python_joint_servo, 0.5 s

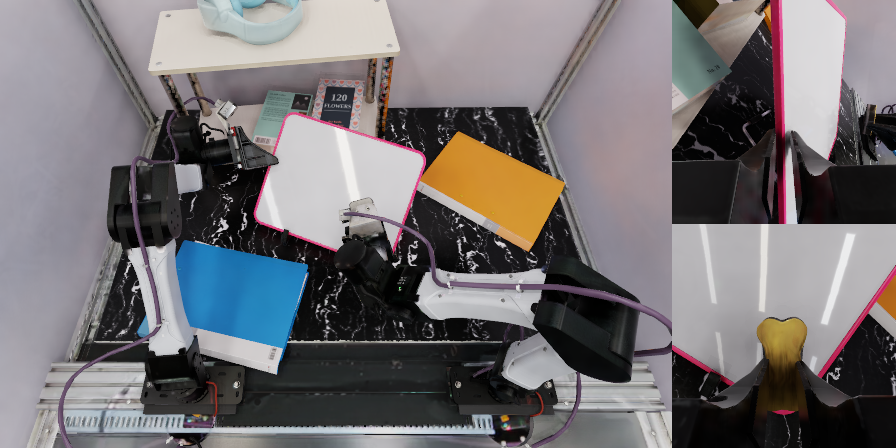R joints 63 89 43 11 56 13, 282 -52 132, 95 4 -31, 12 -96 27, 21. L joints 5 134 83 39 79 -37, 495 176 122, 27 -96 -4, -63 -20 75, 12. Camera -120 10 854, 51 1 -86, 0 -100 -1
right.servo_j([1.093, 1.551, 0.746, 0.198, 0.970, 0.230])
right.gripper.move(0.021)
left.servo_j([0.081, 2.338, 1.456, 0.682, 1.378, -0.651])
left.gripper.move(0.012)

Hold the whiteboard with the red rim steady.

right.servo_j([1.090, 1.527, 0.725, 0.168, 0.976, 0.243])
right.gripper.move(0.000)
left.gripper.move(0.000)
